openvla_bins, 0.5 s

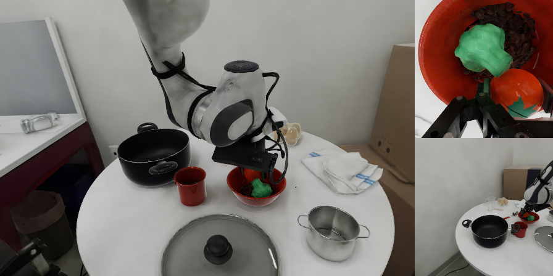R 136 105 670, 20 73 66, -88 -16 45, 56. Camera 456, -8 -89 -44

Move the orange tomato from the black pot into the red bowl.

127 134 129 128 129 127 43
